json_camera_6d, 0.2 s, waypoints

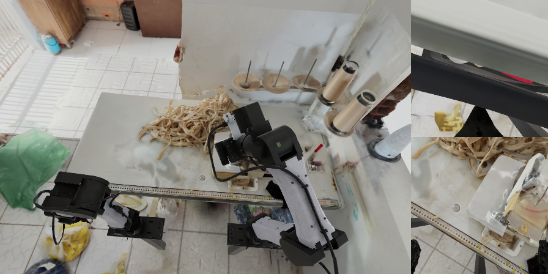R 86 30 701, -24 7 97, 90 -36 25, 94. L -466 285 954, -7 9 99, 98 -19 9, 0. Camera 926, 3 -52 -85
{"right": {"position": [0.086, 0.030, 0.701], "rotation": [-0.363, -0.932, -0.026, 0.900, -0.357, 0.250], "gripper": 0.094}, "left": {"position": [-0.466, 0.285, 0.954], "rotation": [-0.196, -0.978, 0.075, 0.978, -0.189, 0.089], "gripper": 0.000}}

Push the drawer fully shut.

{"right": {"position": [0.086, 0.030, 0.701], "rotation": [-0.363, -0.931, -0.027, 0.900, -0.358, 0.249], "gripper": 0.094}, "left": {"position": [-0.472, 0.267, 0.966], "rotation": [-0.211, -0.976, 0.055, 0.969, -0.202, 0.145], "gripper": 0.000}}
